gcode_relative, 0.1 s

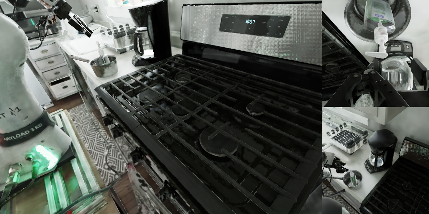R 358 416 221, 50 -21 -84, 41 91 2, 54. Camera 128 -504 367, 43 67 -60, 78 -61 -12

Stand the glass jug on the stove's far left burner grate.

G91 G1 X16.3 Y-12.4 Z1.7 A0.5 B1.4 C4.9 S52.5
